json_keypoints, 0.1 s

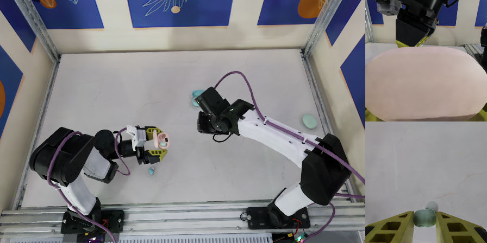R 286 -79 132, 41 21 -89, -2 -97 -24, 20. L 221 68 139, 15 -99 0, -99 -15 1, 58. Camera -179 -1 959, 51 0 -86, -2 -100 -2
{"right": {"points": [237.4, -104.2, 238.9, 286.8, -60.0, 136.9, 286.0, -98.6, 127.5]}, "left": {"points": [203.5, 186.8, 138.9, 182.7, 62.4, 139.0, 259.9, 74.0, 138.3]}}

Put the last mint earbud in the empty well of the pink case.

{"right": {"points": [241.7, -90.1, 269.7, 264.0, -29.3, 167.0, 268.3, -63.9, 154.2]}, "left": {"points": [203.5, 186.8, 138.9, 187.9, 63.1, 139.0, 254.7, 73.1, 138.4]}}
